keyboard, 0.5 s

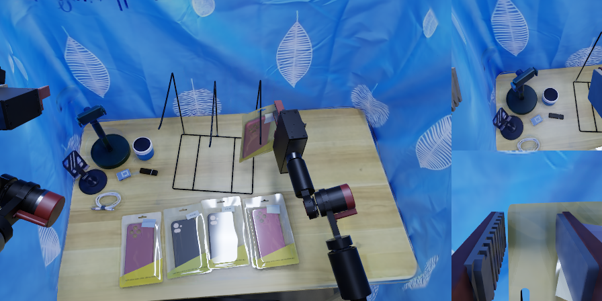R 138 725 559, -14 11 98, -2 99 -12, 26. L -373 489 418, 3 61 79, 100 0 -4, 70. Camera 1005, 0 86 51, 100 0 0

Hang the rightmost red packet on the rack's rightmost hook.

R> d2 r1 w31 i5 e3 x26
